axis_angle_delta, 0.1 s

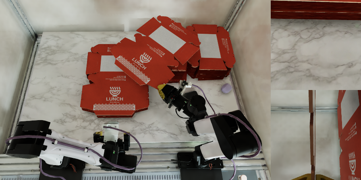R 291 -124 169, 65 76 0, 0 0 -100, 1. L 99 83 101, 74 0 -67, -1 -100 0, 93. Camera -136 0 967, 46 -1 -89, 0 -100 2

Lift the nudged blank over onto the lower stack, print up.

right position: -1.9 1.4 0.1; rotation: -0.02 -0.08 1.00 14.0; gripper: 0.0
left rotation: 0.99 -0.14 -0.01 0.1
